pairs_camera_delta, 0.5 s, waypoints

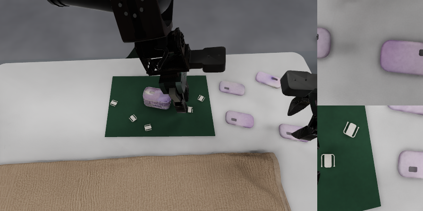R 84 -4 590, 33 48 81, -16 87 -46, 30. L 390 56 551, 1 47 88, 16 -87 46, 59. Camera 559, -1 -47 -88

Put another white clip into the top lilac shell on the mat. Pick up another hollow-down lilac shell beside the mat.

R: rotation rx=+0.1 ry=+0.1 rz=+0.0 grip=-1 | L: position x=+32 y=+11 z=+3 rotation rx=+0.0 ry=-0.4 rz=-0.5 grip=+1
